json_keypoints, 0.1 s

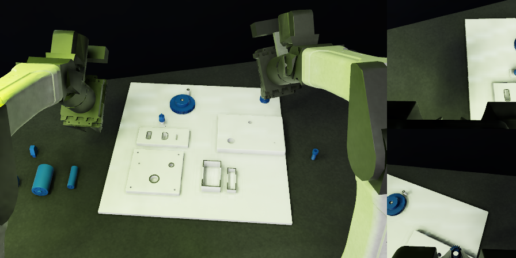R 478 -265 94, 71 8 -70, 11 -99 0, 13. L 472 121 69, 52 -14 -84, -28 -96 -1, 27. Camera -131 12 717, 65 -12 -75, -19 -98 0
{"right": {"points": [393.4, -274.7, 178.6, 476.6, -249.2, 94.4, 480.2, -281.6, 94.4]}, "left": {"points": [410.3, 138.0, 170.4, 465.9, 98.5, 69.0, 478.9, 143.5, 69.4]}}

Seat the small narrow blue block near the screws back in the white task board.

{"right": {"points": [410.9, -253.2, 177.3, 493.5, -234.4, 91.8, 495.5, -254.3, 91.7]}, "left": {"points": [402.5, 169.1, 195.6, 464.5, 127.3, 98.8, 477.1, 172.9, 98.8]}}
